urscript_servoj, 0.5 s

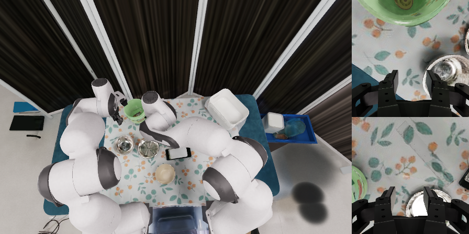R joints 20 18 17 -115 -8 135 52, 492 115 170, 5 2 -100, -81 -58 -5, 38. L joints 14 12 -5 -122 4 125 6, 520 348 159, -16 2 -99, -70 -71 10, 38. Camera 70 15 1187, 41 -2 -91, -4 -100 0
servoj([0.3555, 0.3143, 0.2997, -2.0053, -0.1457, 2.3495, 0.9041]) # right
rq_move(140) # right
servoj([0.2472, 0.2181, -0.0838, -2.1213, 0.0776, 2.1760, 0.1120]) # left
rq_move(140) # left

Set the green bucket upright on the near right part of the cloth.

servoj([0.3817, 0.5339, 0.3225, -1.6151, -0.1850, 2.1392, 0.6932]) # right
servoj([0.3458, 0.1261, -0.0525, -2.3695, -0.0990, 2.3386, 0.3971]) # left
